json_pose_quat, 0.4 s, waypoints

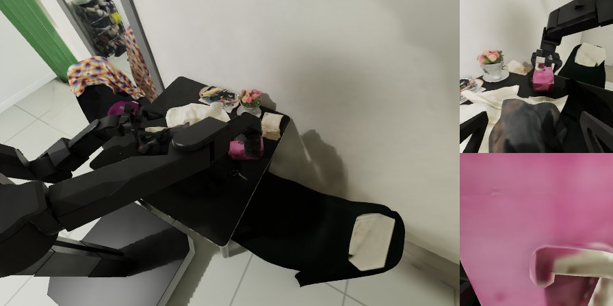R 612 -416 54, 15 4 -99, 87 47 16, 88. L 441 -79 187, 54 -84 -9, -84 -54 0, 96. Camera 129 -572 805, 46 25 -85, 48 -88 0
{"right": {"position": [0.612, -0.416, 0.054], "rotation": [0.055, 0.512, 0.855, 0.059], "gripper": 0.088}, "left": {"position": [0.441, -0.079, 0.187], "rotation": [0.324, 0.648, -0.353, 0.592], "gripper": 0.096}}

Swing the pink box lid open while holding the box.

{"right": {"position": [0.608, -0.406, 0.123], "rotation": [0.055, 0.506, 0.859, 0.057], "gripper": 0.060}, "left": {"position": [0.446, -0.085, 0.187], "rotation": [0.323, 0.648, -0.354, 0.592]}}
